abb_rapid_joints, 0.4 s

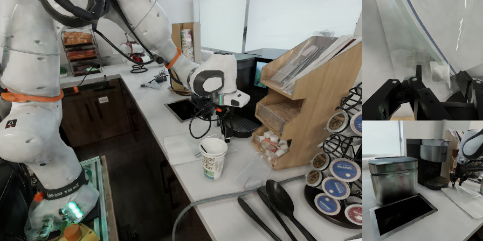R joints -2 20 -3 -119 0 144 18, 603 -51 34, 7 -3 -100, 38 93 0, 51. Camera 196 -546 480, 34 80 -49, 90 -43 -8
MoveAbsJ [-1.8,19.9,-2.9,-119.2,-0.5,143.6,17.7], vmax, fine, tool0;
g_MoveTo 50.6;

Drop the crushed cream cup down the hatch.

MoveAbsJ [-1.9,21.9,-2.8,-117.8,-0.3,144.3,17.6], vmax, fine, tool0;
g_MoveTo 50.5;
